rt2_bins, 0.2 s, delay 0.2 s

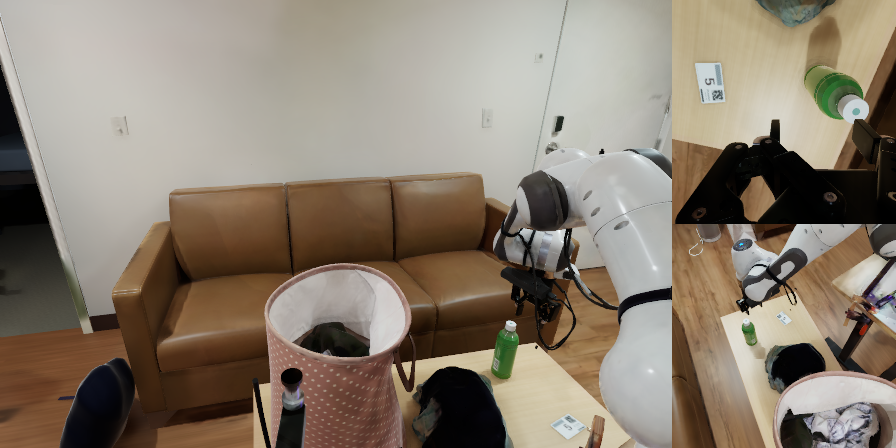R 470 499 256, -1 2 -100, 1 100 2, 68. Camera -488 -64 953, 43 82 -37, 89 -46 0

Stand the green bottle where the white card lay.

0 128 138 117 129 127 128 59
